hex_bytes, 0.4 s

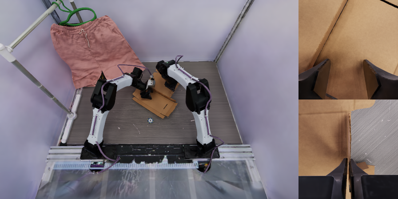R 161 776 522, 46 86 22, 75 -24 -62, 1. L 7 832 515, 83 54 -15, -16 -2 -99, 55. Camera 855, -1 87 49, 100 1 0

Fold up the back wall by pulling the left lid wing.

7FF8037FC7FF7FC800FFF806800808800800800647
